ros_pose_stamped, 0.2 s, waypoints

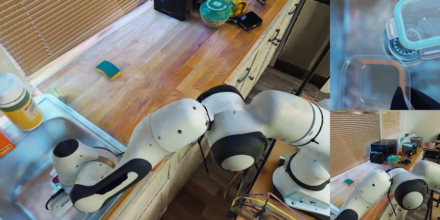R 645 425 62, -4 27 -96, -20 -95 -25, 9. Camera 282 473 984, 26 -50 -82, -89 -46 0
pose: {position: {x: 0.6452, y: 0.4254, z: 0.0624}, orientation: {x: -0.986, y: 0.097, z: 0.033, w: 0.131}}
gripper: {position: 0.0085}

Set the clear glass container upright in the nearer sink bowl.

pose: {position: {x: 0.6540, y: 0.4329, z: 0.0523}, orientation: {x: -0.986, y: 0.091, z: 0.025, w: 0.135}}
gripper: {position: 0.0000}
